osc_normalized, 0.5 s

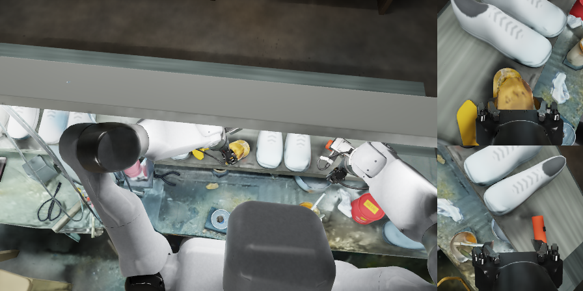R 386 -304 333, 28 -1 -96, 82 -51 25, 76. L 432 33 255, 17 -30 -94, -88 -48 0, 69. Camera -17 56 1360, 39 2 -92, 10 -99 2

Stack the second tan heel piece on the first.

[0.000, 0.000, 0.000, 0.000, 0.000, 0.000, -0.74, 0.127, -0.091, -0.061, -0.004, 0.004, 0.014, -0.27]
